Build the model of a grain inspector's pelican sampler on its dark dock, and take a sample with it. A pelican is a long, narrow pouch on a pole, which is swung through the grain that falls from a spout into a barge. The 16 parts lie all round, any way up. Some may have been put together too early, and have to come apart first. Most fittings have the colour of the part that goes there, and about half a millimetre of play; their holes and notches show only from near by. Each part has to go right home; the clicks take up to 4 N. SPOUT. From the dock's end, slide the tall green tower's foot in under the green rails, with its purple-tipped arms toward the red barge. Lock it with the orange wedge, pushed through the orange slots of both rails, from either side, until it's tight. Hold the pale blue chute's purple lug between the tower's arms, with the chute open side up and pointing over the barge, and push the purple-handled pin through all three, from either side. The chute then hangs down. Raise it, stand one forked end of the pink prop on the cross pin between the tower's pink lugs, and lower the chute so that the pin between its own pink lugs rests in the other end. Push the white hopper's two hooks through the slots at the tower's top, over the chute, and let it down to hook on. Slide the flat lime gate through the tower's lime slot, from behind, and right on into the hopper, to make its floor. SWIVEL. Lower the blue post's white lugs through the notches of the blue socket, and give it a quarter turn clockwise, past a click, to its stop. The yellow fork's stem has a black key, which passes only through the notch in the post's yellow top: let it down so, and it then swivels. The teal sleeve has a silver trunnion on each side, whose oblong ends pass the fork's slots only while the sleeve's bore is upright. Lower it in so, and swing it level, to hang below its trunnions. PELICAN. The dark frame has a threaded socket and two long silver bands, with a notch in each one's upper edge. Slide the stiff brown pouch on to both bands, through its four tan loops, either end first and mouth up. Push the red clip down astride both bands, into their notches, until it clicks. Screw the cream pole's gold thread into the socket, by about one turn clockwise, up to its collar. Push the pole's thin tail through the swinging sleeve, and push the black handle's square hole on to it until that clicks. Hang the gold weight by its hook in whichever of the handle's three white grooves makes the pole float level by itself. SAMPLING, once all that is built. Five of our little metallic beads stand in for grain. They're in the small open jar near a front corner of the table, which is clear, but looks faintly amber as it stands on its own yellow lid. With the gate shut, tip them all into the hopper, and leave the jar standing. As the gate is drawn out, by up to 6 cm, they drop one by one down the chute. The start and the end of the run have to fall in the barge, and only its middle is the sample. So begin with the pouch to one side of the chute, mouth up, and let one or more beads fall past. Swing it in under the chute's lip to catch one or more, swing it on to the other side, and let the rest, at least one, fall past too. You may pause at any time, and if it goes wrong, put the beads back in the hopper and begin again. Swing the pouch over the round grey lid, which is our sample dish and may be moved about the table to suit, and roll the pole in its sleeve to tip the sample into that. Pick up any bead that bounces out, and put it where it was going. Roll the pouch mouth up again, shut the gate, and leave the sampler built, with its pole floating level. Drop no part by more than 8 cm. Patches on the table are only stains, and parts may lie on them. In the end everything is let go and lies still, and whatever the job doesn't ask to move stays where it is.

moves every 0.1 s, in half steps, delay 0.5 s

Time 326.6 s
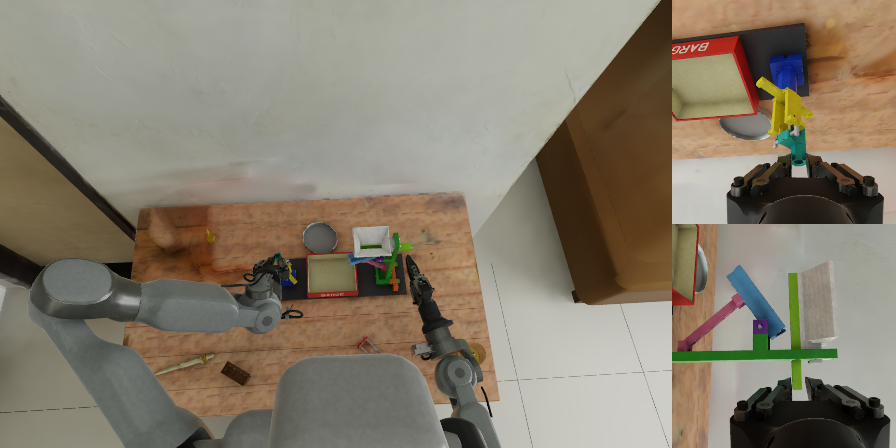C564 R550764355471501596499400501018e591757192 L463779360503573569400500504017e391673299

L495514491
L497514494
L499514492
L501514492
